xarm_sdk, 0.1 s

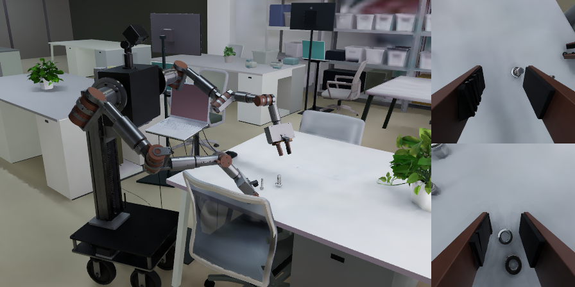R 667 -117 26, 56 33 -76, 51 -86 0, 32. L 749 125 173, 37 -33 -87, -67 -75 0, 44. Camera 1027 -1680 875, -32 88 -34, 94 34 0
right.set_servo_cartesian([667.3, -117.0, 26.3, -180.0, -40.7, 30.6])
right.set_gripper_position(379)
left.set_servo_cartesian([749.1, 125.2, 173.0, -179.9, -30.0, -41.8])
left.set_gripper_position(519)

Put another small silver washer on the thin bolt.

right.set_servo_cartesian([666.5, -118.0, 24.3, -180.0, -40.9, 30.7])
right.set_gripper_position(375)
left.set_servo_cartesian([749.2, 125.2, 173.0, -179.9, -30.0, -41.7])
left.set_gripper_position(511)
